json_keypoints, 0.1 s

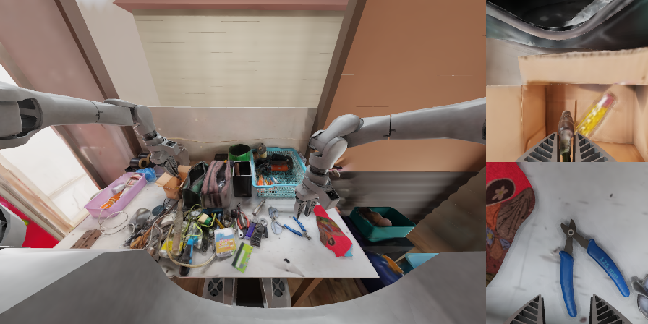R 142 -234 63, -1 -1 -100, -28 96 0, 41. L 359 398 114, 15 -11 -98, -97 16 -17, 12. Base. Camera -231 26 579, 84 0 -55, 0 -100 1
{"right": {"points": [142.9, -232.9, 183.1, 150.8, -262.6, 63.2, 133.8, -204.5, 63.0]}, "left": {"points": [340.9, 410.8, 232.0, 343.7, 400.7, 111.4, 374.4, 395.7, 116.7]}, "base": [0.0, 0.0, 0.000]}

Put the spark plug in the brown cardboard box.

{"right": {"points": [140.7, -234.9, 183.0, 149.7, -264.6, 63.0, 131.3, -205.8, 62.9]}, "left": {"points": [344.6, 407.8, 195.8, 352.6, 396.9, 76.1, 372.1, 393.7, 79.4]}, "base": [-0.1, 0.0, 0.000]}
